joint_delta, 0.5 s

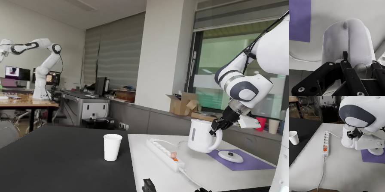R joints -87 39 60 -140 55 187 -108, 494 -225 178, 54 14 -83, -21 98 3, 26. Camera -154 377 364, 96 -29 -5, -28 -95 12

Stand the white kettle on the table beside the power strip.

R489691558464430746544474
